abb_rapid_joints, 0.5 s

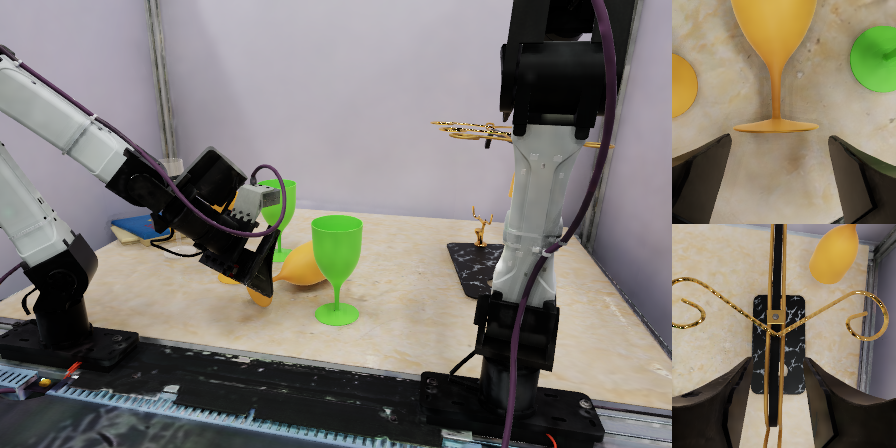R joints -11 81 91 -44 -16 -11, 392 -343 328, 83 12 -54, 14 -99 0, 44. L joints -61 66 24 -3 -23 -21, 179 88 60, 64 -39 -66, -51 -86 1, 86. Camera -473 -203 403, 92 20 -33, 22 -98 0
T_ROB_R: MoveAbsJ [-10.8,81.1,91.2,-44.1,-15.7,-11.0], vmax, fine, tool0;
T_ROB_R: g_MoveTo 44.0;
T_ROB_L: MoveAbsJ [-61.2,66.1,24.0,-3.5,-22.8,-21.0], vmax, fine, tool0;
T_ROB_L: g_MoveTo 86.5;

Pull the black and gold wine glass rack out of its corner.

T_ROB_R: g_MoveTo 43.8;
T_ROB_L: MoveAbsJ [-63.4,64.1,46.4,-33.9,-20.7,-24.1], vmax, fine, tool0;
T_ROB_L: g_MoveTo 86.8;
